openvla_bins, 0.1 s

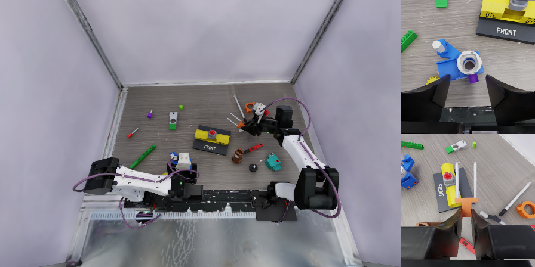R 213 -36 915, -81 -22 55, 49 -77 41, 18. L -78 169 896, 4 -52 85, 100 3 -2, 75. Camera 956, -3 -49 -87

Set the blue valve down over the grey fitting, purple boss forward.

128 128 128 128 128 128 0 128 127 130 128 130 128 212
